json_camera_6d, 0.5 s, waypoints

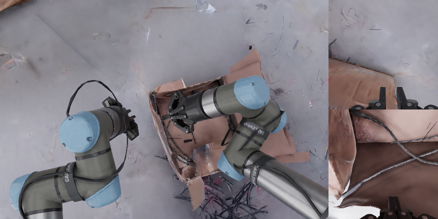R 9 22 902, -63 21 74, 30 95 -2, 0. L -103 18 874, 19 -9 98, -62 -79 5, 18. Camera 1062, -8 -2 -100
{"right": {"position": [0.009, 0.022, 0.902], "rotation": [0.712, -0.212, 0.669, 0.300, 0.954, -0.017], "gripper": 0.000}, "left": {"position": [-0.103, 0.018, 0.874], "rotation": [-0.765, 0.612, 0.199, -0.616, -0.786, 0.049], "gripper": 0.018}}

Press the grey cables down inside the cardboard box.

{"right": {"position": [0.011, 0.021, 0.930], "rotation": [0.742, -0.313, 0.593, 0.338, 0.938, 0.073], "gripper": 0.000}, "left": {"position": [-0.074, 0.037, 0.964], "rotation": [-0.762, 0.291, 0.578, -0.327, -0.944, 0.044], "gripper": 0.018}}
